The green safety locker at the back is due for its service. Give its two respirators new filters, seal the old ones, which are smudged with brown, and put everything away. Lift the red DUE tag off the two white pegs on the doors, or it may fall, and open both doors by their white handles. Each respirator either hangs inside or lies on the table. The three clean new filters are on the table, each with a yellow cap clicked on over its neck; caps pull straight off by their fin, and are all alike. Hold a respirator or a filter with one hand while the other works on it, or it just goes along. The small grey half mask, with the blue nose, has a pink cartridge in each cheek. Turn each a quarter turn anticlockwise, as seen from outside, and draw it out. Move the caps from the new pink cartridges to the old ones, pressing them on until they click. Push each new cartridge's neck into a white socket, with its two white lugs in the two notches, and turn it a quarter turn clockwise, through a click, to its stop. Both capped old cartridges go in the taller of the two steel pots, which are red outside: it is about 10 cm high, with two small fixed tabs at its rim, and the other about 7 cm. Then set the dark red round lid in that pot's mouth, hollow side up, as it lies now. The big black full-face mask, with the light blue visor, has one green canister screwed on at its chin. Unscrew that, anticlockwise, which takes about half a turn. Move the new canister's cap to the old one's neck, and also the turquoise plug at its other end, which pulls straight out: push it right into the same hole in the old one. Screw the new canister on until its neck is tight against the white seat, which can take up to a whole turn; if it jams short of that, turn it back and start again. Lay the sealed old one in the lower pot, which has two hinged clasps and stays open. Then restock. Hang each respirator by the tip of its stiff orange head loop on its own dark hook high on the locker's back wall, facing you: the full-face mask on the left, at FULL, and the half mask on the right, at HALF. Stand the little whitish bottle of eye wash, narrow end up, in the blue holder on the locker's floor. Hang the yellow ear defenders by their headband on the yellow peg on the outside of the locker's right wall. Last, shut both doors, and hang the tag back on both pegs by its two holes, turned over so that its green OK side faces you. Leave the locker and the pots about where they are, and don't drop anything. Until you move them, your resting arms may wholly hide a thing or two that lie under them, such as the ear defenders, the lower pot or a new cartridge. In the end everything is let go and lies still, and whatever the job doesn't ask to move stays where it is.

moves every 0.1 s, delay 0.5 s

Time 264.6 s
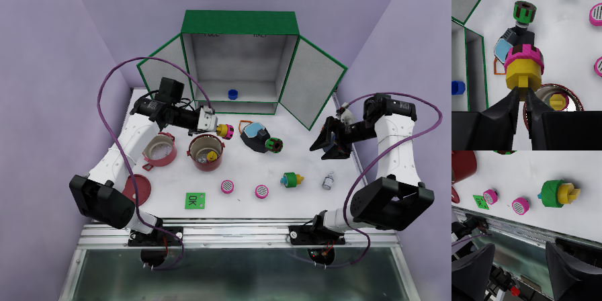C561 R582662340448583522580556479061 L496652356583556505478540411009

R560527544492496477500 L468519508502509539491
R557524543491496479500 L472514503501508533491
R552522540490496480500 L477507500500507526491
R541516527490496484500 L483500496499505517491
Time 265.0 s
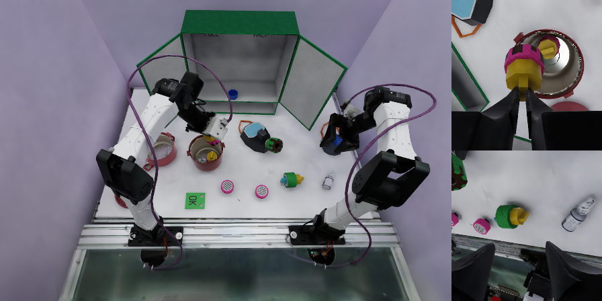C561 R599674352468593517592535480061 L486666360545589499451523416009

R530510515490497488500 L488496493499504511491
R516502499491498492500 L493495491497504507491
R508495493493498495500 L496495489497504505491
R502493488495499497500 L498495488496504504491
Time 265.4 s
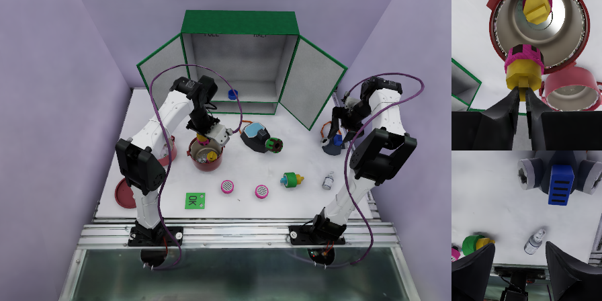C561 R616684369487599511597514482061 L478674365512599500441508420009

R500493491496499498500 L499496488496504503491
R500495492497499498500 L499496489496503502491
R500495493497499498500 L498498492497502502491
R499496494 L497500495497501501491
